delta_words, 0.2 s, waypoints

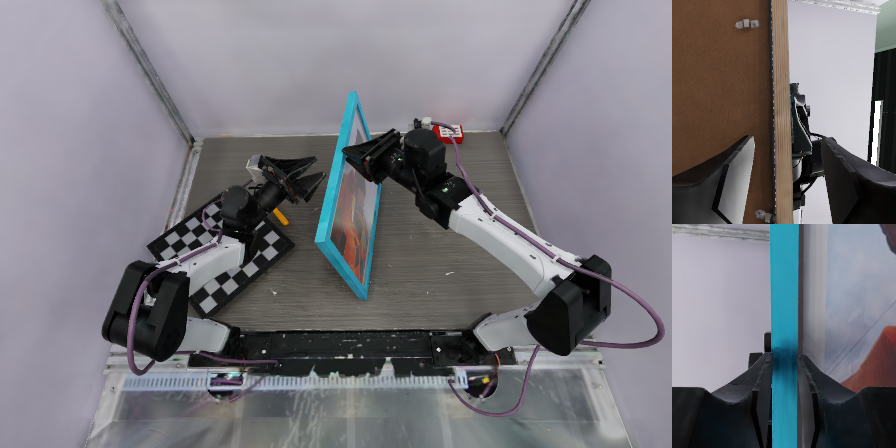R 20 536 487, -59 23 77, 30 95 -6, 19. L -62 552 460, 69 -20 70, -31 -95 3, 49. Camera 856, -2 87 50, 100 2 0

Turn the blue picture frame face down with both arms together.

R away 1 tipaway 1 tipright 1 close 19 L right 52 up 13 near 5 cw 3 tipleft 5 open 1
